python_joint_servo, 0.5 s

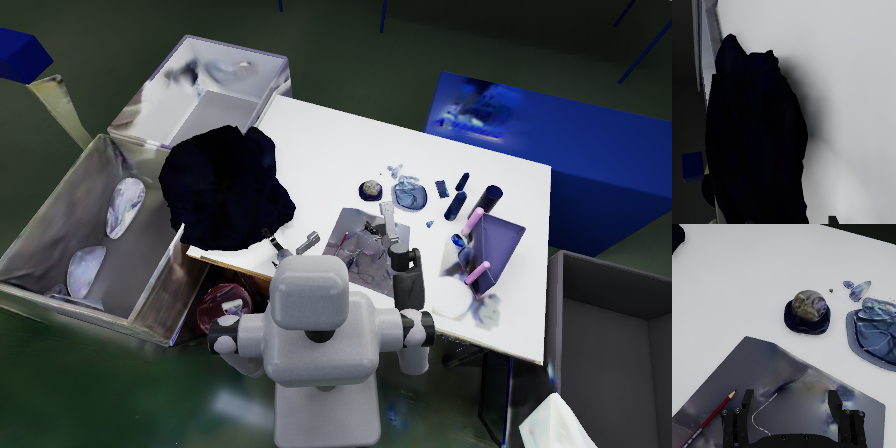R joints -9 12 3 -125 10 61 6, 466 -219 169, 80 13 -59, 14 -99 -2, 70. L joints 4 0 26 -91 87 60 -21, 468 211 58, 74 51 -44, -36 -25 -90, 70. Camera -184 -16 1363, 48 -3 -88, -4 -100 2
right.servo_j([-0.155, 0.212, 0.055, -2.181, 0.179, 1.068, 0.097])
right.gripper.move(0.070)
left.servo_j([0.078, 0.005, 0.459, -1.596, 1.511, 1.039, -0.368])
left.gripper.move(0.070)

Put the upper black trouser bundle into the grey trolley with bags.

left.servo_j([0.078, 0.005, 0.460, -1.598, 1.512, 1.040, -0.365])
